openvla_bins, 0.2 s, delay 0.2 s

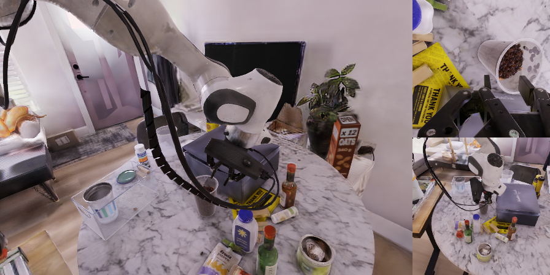R 43 129 638, -28 77 58, -87 -46 19, 42. Camera 579, -9 -88 -47

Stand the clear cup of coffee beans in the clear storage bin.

123 142 139 128 128 128 122
